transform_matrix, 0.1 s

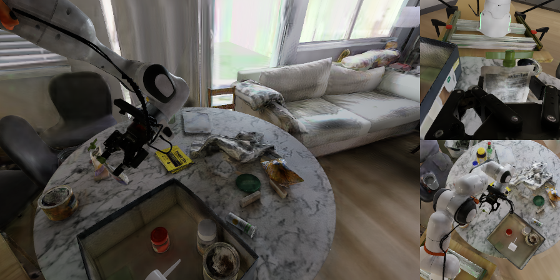R 417 -37 153, -89 7 -45, 4 100 8, 75. Camera 232 -527 556, 67 48 -57, 59 -81 1
matrix: -0.455 0.039 -0.890 0.417 -0.054 0.996 0.071 -0.037 0.889 0.080 -0.451 0.153; gripper: 0.075

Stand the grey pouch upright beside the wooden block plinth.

matrix: -0.300 0.009 -0.954 0.390 0.002 1.000 0.009 -0.024 0.954 0.001 -0.300 0.133; gripper: 0.035
